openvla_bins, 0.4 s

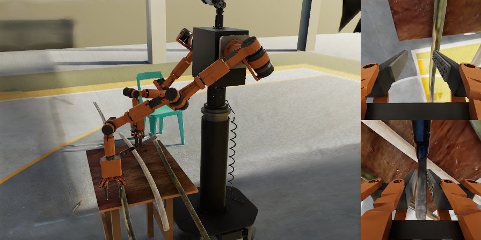R -260 152 2027, 1 94 34, -84 -17 51, 21. L -302 345 1475, 0 94 33, 97 -9 24, 51. Base. Camera 911, 0 -94 -34

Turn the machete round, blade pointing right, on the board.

139 125 139 127 76 109 0 128 128 128 128 128 128 186 128 128 128
